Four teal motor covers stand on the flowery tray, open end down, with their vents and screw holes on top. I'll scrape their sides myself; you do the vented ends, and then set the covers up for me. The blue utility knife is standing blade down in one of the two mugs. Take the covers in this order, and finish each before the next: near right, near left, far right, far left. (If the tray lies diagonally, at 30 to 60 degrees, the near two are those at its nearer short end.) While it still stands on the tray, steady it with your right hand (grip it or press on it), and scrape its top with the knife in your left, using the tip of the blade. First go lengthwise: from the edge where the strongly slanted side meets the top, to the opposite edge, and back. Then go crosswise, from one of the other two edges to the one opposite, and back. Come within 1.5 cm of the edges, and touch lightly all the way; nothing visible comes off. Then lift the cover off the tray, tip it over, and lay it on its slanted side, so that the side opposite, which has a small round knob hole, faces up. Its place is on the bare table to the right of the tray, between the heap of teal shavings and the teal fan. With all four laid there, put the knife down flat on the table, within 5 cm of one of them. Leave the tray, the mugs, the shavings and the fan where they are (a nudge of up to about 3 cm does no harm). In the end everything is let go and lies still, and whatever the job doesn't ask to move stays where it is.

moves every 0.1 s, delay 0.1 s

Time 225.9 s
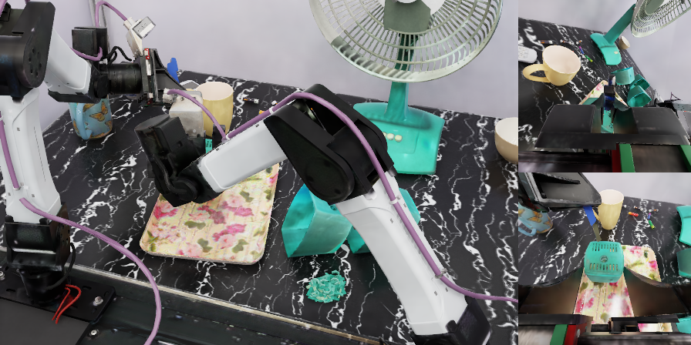C537 R471656469503526597600501497086 L470638493592516535537440429011

R501514503 L498496501
R501514502 L498496500
R501514502 L498496500
R501514502 L498497500
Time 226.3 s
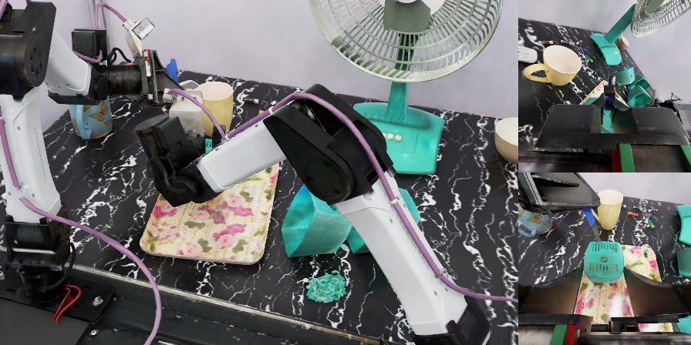C537 R471656469503526597600501496086 L470638493593515535537441428011

R501512502 L498497500
R500506502 L499498500
R500498502
R499494502
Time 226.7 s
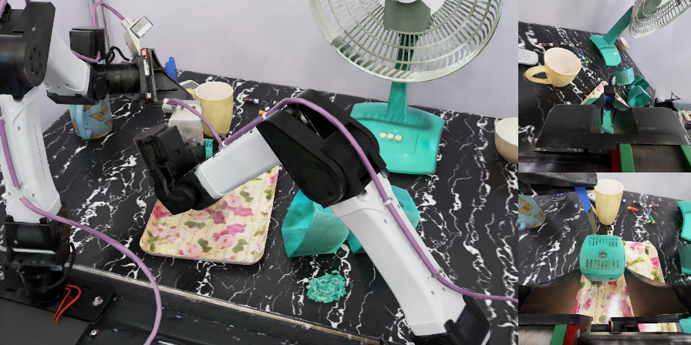C537 R472661469505527596600498495086 L470637493593514534536441427011

R499494501
R499496501
R499497500
R500498500
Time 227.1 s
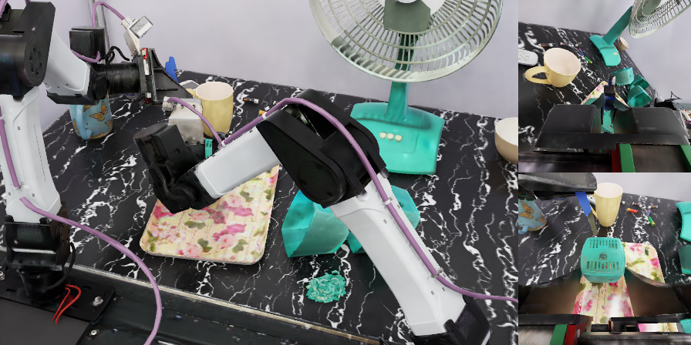C537 R471660469505526596600500494086 L470637493593514534536441427011

hold
hold
R500499500500500500460
R500499500500500500460
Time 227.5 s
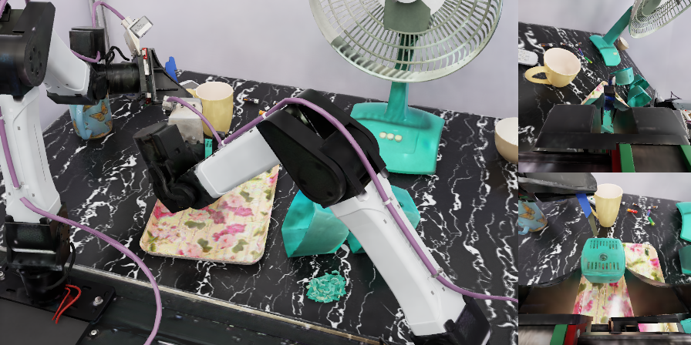C537 R471659469506526596600500494083 L470637493593514534536441427011

R499499500500499500460
R499499500500499500460
R500499500500500500460
R499499499
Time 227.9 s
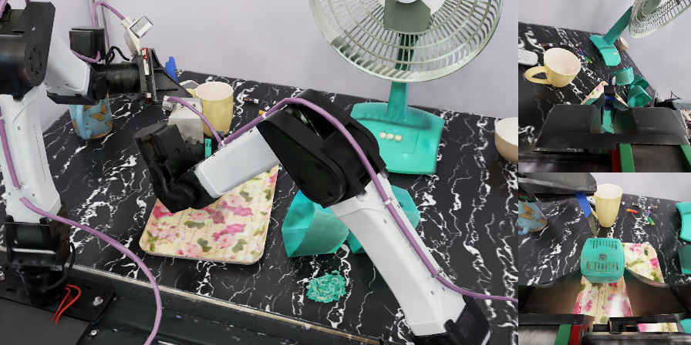C537 R471659469506526596600500494083 L470637493593514534536441427011

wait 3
R501501500 L497505504
R500503500 L495510509
R500503500 L495514510499500501490
R500503500 L495513509
R500503500 L497507506503501502490
R500503500 L498504505504500502490
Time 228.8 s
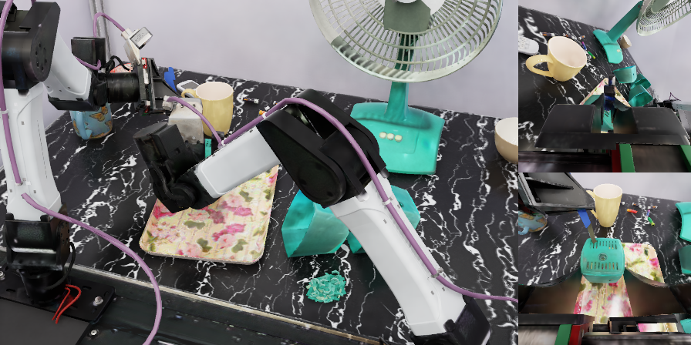C537 R471659469506526596600500494083 L469643494593516534536437431011

R500503500 L498507505503500503490
R500503500 L498510505502499503490
R500503500 L497513505501499504490
R500503500 L497516504500498504490
R500503500 L497518504499498505490
R500502501 L497518504499498505490
R500502501 L497518504499498505490
R500502500 L497518504499498505490
R500502500 L497518503499498504490
L497518503499498504490
R500502500 L497518503500498504490
R500502500 L497518503499498505490
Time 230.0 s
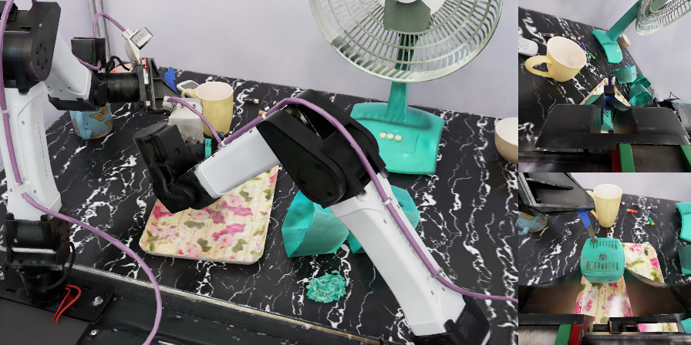C537 R471659469506526597600500494083 L469643494593516533536437431011

L497518503499498505490
L497518503499498505490
R500502500 L497518503499498504490
R500502500 L497518503499498504490
L497518503499498505490
L497518503499498505490
L497518503499498505490
L497518503499498505490
L496518503499498505490
L496518503499498505490
L497518503499498505490
L497518503499498505490
L497518503499498504490
L497518502499498504490
L497518503499498505490
L497518503498498505490
L496517507500497505490
L495516510501496505490
L494515513502495506490
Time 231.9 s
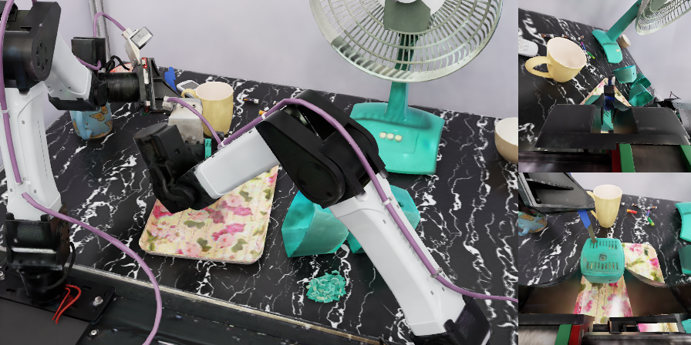C537 R471659470506525597600500494083 L469643494593515533535438430011

L494515516503495506490
L493514518504494506490
L493513521506493506490
L492513521507492507490
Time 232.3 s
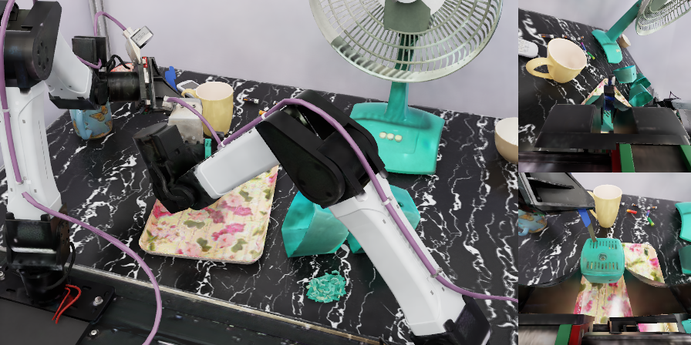C537 R471660470506525597600500494083 L469643495593515533535438430011

L492513520506492507490
L492513519506492507490
L492513519506492507490
L492513519506492507490
L492513519506492507490
L492513519506492507490
L492513519506492507490
L492513519506492507490
L492513519506492507490
L495518504500496505490
L498523490494500504490
L498524489493500504490
L497522485494500504490
L496522481494499504490
L496519476495499504490
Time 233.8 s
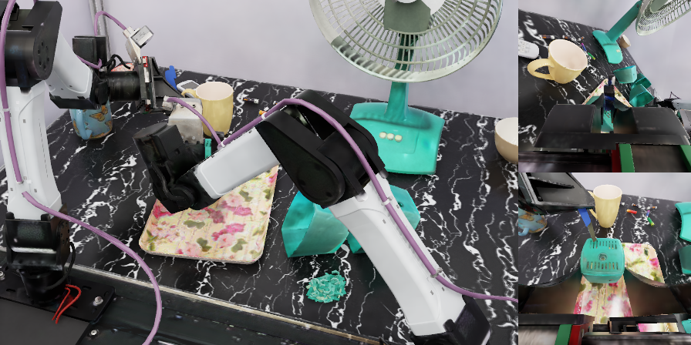C537 R471660470506525597600500494083 L469643495593515533535438430011

L496518473496500504490
L496518472495500504490
L496518472495500503490
L495518471494500503490
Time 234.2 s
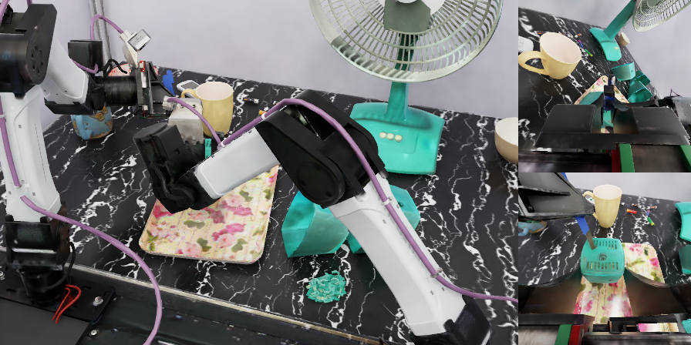C537 R471660470506525597600500493083 L468643488593516533535439429011

L495517472495500503490
L496517477495500503490
L497518479494500503490
L497518481494500503490
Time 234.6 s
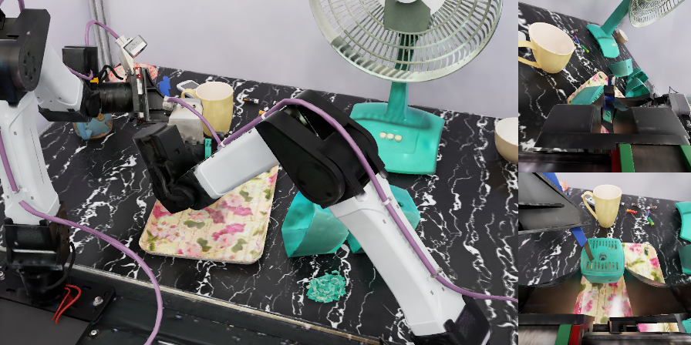C537 R471660470506525597600500493083 L468643483593515533535439429011

L497519481494500503490
L497519481493499503490
L497519481493499503490
L497520481493499503490
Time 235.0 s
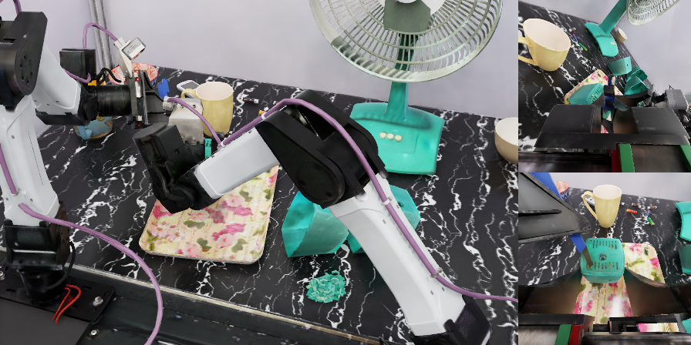C537 R471660470506525597600500493083 L467643480593515533535440428011

L497520483493499503490
L498520486493499503490
L498520489492499503490
L498520490492500503490
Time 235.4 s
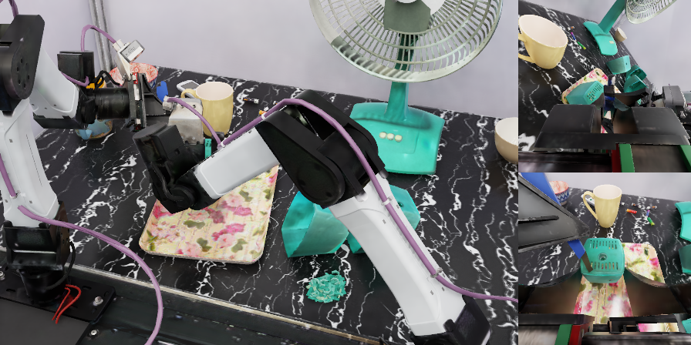C537 R471660470506525597600500493083 L467642479593515533535440428011

L498520490492499503490
L498520490492500503490
L498520490492500503490
L498520490492500503490
L498519490493499503490
L494515504499495504490
L491512517505491505490
L491512520505491504490
L492512522504491503490
L494508528505491502490
L496503533506492502490
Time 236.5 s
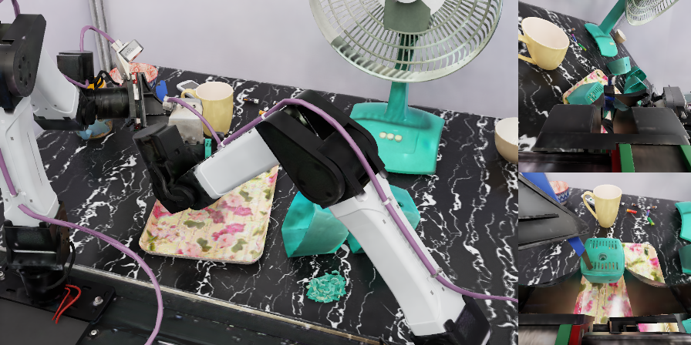C537 R471660470506525597600500493083 L467642480593513533534439428011

L497503536506492502490
L497503537507492502490
L499504535507492503490
L500504533506493503490
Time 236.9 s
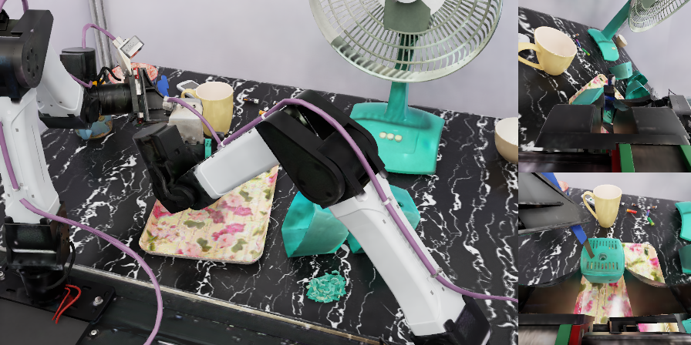C537 R471660470506525597600500493083 L467642488593511536535439429011

L500505528506494504490
L501506525505494504490
L500507522505494504490
L501508522505494505490
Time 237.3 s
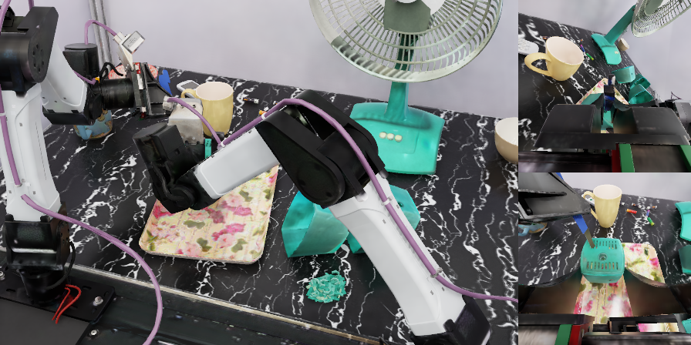C537 R471660470506525597600500493083 L467642492592511537536440429011

L501510522504494505490
L501511522504494505490
L501512522503494505490
L500512519503494505490
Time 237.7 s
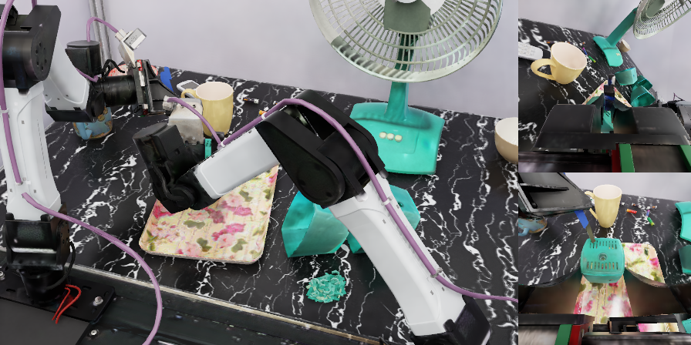C537 R471660470506525597600500493083 L468642495592510538536441428011

L500512516502495505490
L499512513502495505490
L499512512502495505490
L499513511502495505490
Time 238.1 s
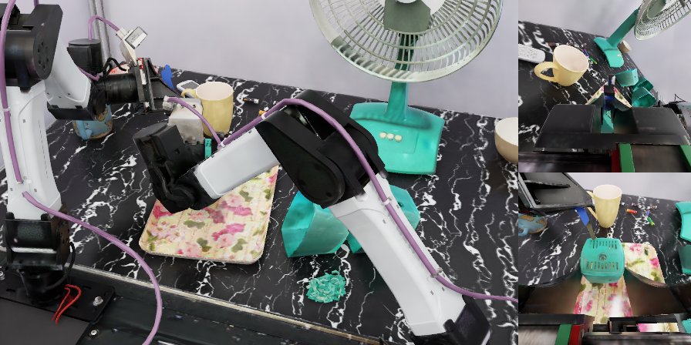C537 R471660470506525597600500493083 L468642496592510538536441428011

L499512511502495505490
L499512511502495505490
L499512511502495505490
L499512511502495505490
L501520500497498504490
L502526492493500504490
L502528487491502504490
L500524485492501503490
L498521484494500503490
L494520481494500503490
L492520479494499503490
L493520481493500503490
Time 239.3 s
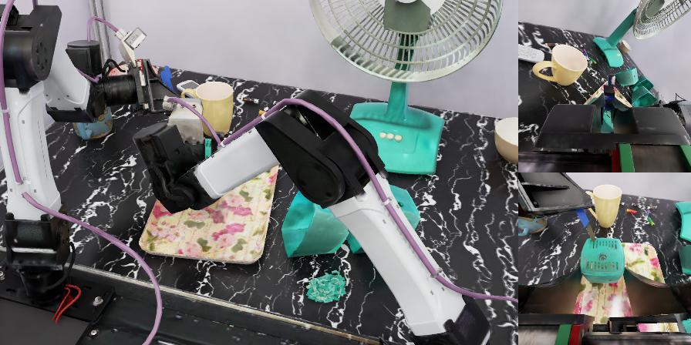C537 R471660470506525597600500494083 L468642493592510538537442427011

L493521482493500503490
L493521483493500503490
L493521482492500503490
L493522481492500503490
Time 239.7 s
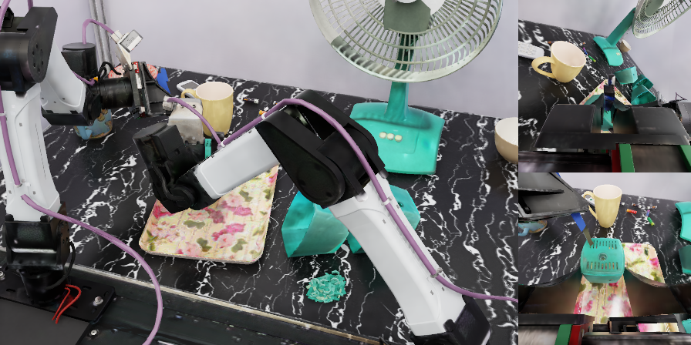C537 R471660470506525597600500494083 L466642491591510539537443427011

L493522481492500503490
L495522482492501503490
L496522485492501503490
L498522487492501503490
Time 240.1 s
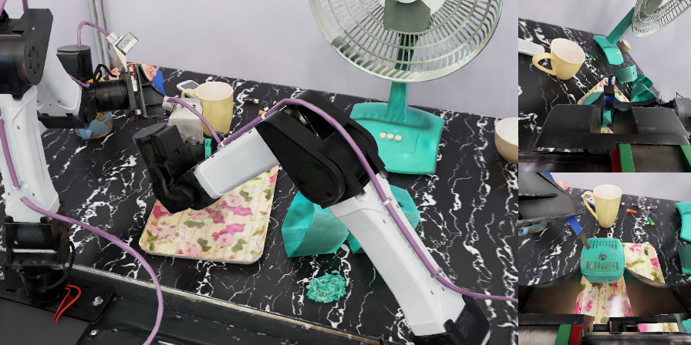C537 R471660470506525597600500494083 L465642489591510540538443427011

L498522488492501503490
L498522488493501503490
L498521488493501503490
L498521488493501503490
L499521488493501503490
L498521488493501503490
L501519493494500503490
L504516497496500503490
L510516496495501503490
L515517495495502503490
L519513498495502503490
L524510499495503503490
L525512500495502503490
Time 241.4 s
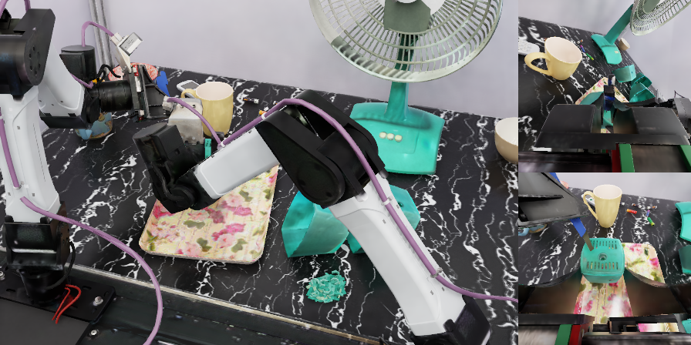C537 R471660470506525597600500494083 L469642488593511536536442427011

L524513500494502503490
L524513500495501503490
L523513500495501504490
L518513501496500504490
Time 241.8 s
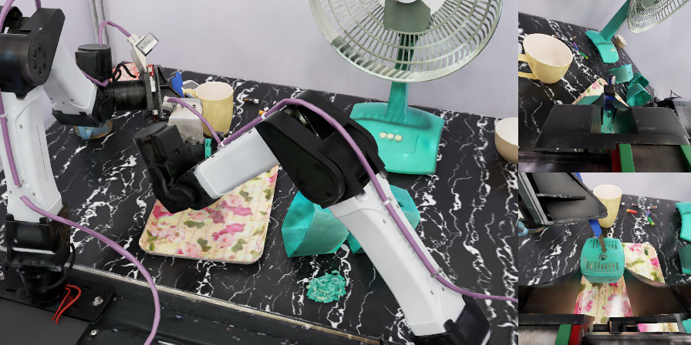C537 R471660470506525597600500494083 L476642487594512532533439427011

L515515501496500504490
L512516501496500504490
L512517500495499504490
L512518500495499505490
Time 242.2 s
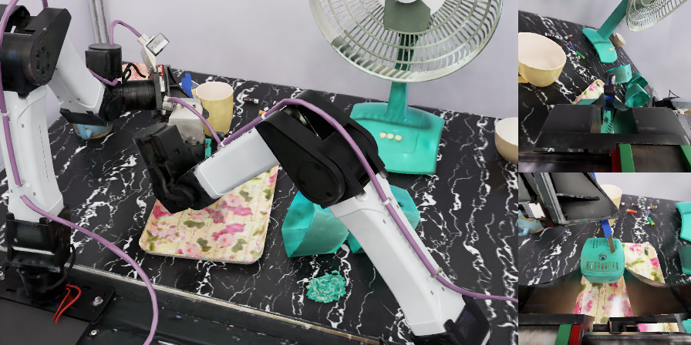C537 R471660470506525597600500494083 L479643487594512531532439428011

L512519499495499505490
L512521499495500505490
L510521499495500505490
L508521499495499505490
